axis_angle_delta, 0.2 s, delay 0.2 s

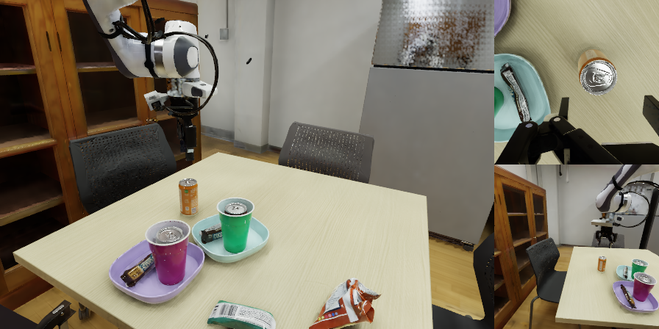R 669 128 194, -1 0 -100, 71 71 0, 74. Camera -14 -329 481, 87 34 -36, 38 -93 2

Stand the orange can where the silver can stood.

done
